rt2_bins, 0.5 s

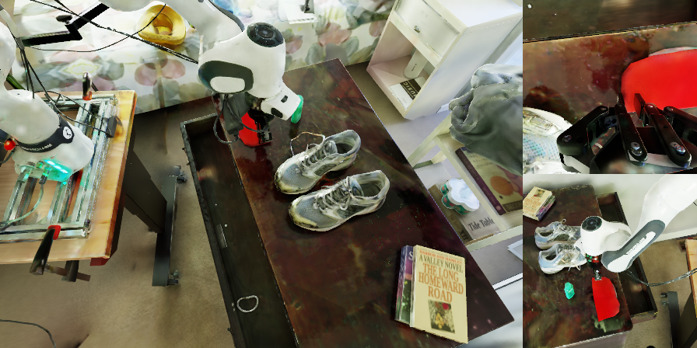R 588 8 34, -1 1 -100, -18 98 1, 20. Camera 568 -474 731, 2 46 -89, 100 -4 -1

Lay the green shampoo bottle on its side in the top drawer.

0 128 128 128 128 127 128 115
